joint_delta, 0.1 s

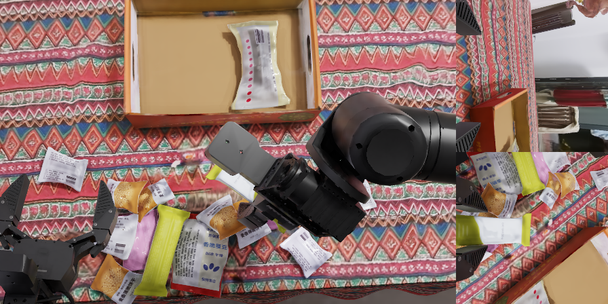R joints -75 -42 80 -122 -137 60 -64, 327 -41 109, 17 21 -96, 80 -60 1, 48. L joints 47 13 10 -142 13 14 -3, 374 240 118, 96 -13 -26, -14 -99 -2, 108. Camera 154 14 1016, 26 -1 -97, -5 -100 0

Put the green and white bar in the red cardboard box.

R494526503555493463483494
